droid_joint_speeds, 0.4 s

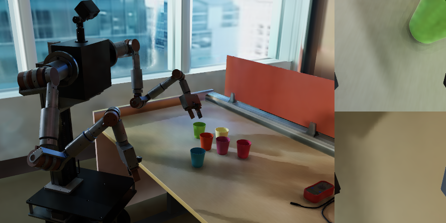R joints -80 53 103 -120 42 115 -21, 454 -439 106, 28 3 -96, 65 -74 16, 72. L joints -103 -105 70 -121 -13 100 20, 505 365 92, 50 -41 -76, -37 -90 24, 72. Camera 1032 -1614 868, -32 88 -34, 94 34 0

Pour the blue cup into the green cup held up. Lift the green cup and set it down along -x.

[0.00, 0.00, 0.00, 0.00, 0.00, 0.00, 0.00, 0.00, 0.22, 0.06, -0.05, -0.03, -0.70, -0.38, 0.86, 0.00]
